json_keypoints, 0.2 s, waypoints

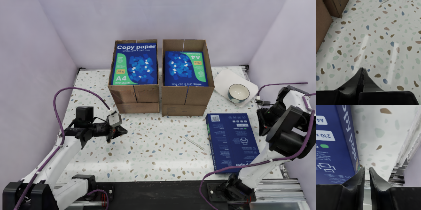R 252 -490 65, -5 10 -99, 1 -99 -10, 11. L 238 160 125, 28 -86 -43, -95 -32 0, 0. Camera -80 -1 851, 54 1 -84, 0 -100 -2
{"right": {"points": [258.6, -502.8, 184.1, 252.2, -475.3, 66.4, 252.5, -505.7, 63.3]}, "left": {"points": [204.2, 263.1, 176.9, 228.9, 157.3, 125.0, 247.9, 163.6, 124.9]}}

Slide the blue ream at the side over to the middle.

{"right": {"points": [258.4, -505.0, 161.7, 240.5, -477.1, 45.4, 241.0, -507.3, 42.1]}, "left": {"points": [204.1, 263.0, 177.0, 228.8, 157.2, 125.1, 247.8, 163.6, 125.0]}}
